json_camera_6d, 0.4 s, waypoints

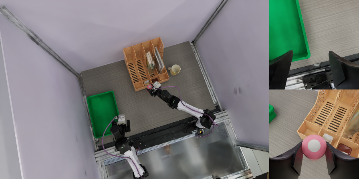R 121 -19 1352, -71 -56 43, 67 -72 16, 44. L -95 258 1267, -1 -53 85, 100 -4 -1, 75. Camera 1534, 0 -20 -98
{"right": {"position": [0.121, -0.019, 1.352], "rotation": [-0.220, -0.400, -0.890, 0.670, -0.725, 0.160], "gripper": 0.044}, "left": {"position": [-0.095, 0.258, 1.267], "rotation": [-0.045, -0.845, -0.533, 0.999, -0.044, -0.014], "gripper": 0.075}}

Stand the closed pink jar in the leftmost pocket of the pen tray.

{"right": {"position": [0.124, -0.026, 1.336], "rotation": [-0.196, -0.373, -0.907, 0.665, -0.730, 0.156], "gripper": 0.000}, "left": {"position": [-0.098, 0.257, 1.258], "rotation": [-0.024, -0.842, -0.540, 0.999, -0.038, 0.015], "gripper": 0.075}}
